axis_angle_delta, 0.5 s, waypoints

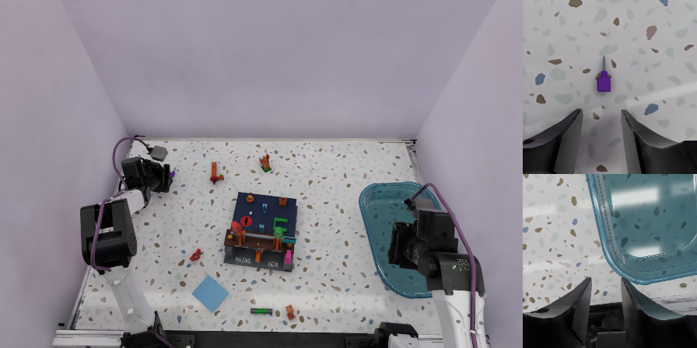R 197 -319 223, 57 -7 -82, -12 -99 0, 31. L 540 377 38, 81 -18 -55, -24 -97 -3, 41. Camera -94 14 996, 56 1 -83, 1 -100 -1

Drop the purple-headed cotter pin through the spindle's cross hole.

right position: 0.1 0.1 -0.2; rotation: 0.33 0.86 0.39 0.6; gripper: 3.1
left position: 2.2 -0.5 -0.9; rotation: -0.91 -0.40 -0.08 2.7; gripper: 4.2
